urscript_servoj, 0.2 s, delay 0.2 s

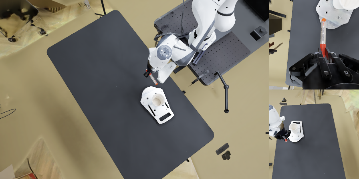R joints 1 -1 6 -136 -12 136 90, 504 34 211, 5 -14 -99, 96 28 1, 17. Camera 802 303 1284, -14 -20 -97, -82 57 0
servoj([0.0117, -0.0202, 0.1077, -2.3693, -0.2165, 2.3796, 1.5696])
rq_move(205)

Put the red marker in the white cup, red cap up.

servoj([0.1627, 0.0777, 0.2989, -2.1111, -0.6966, 2.0538, 1.9927])
rq_move(255)
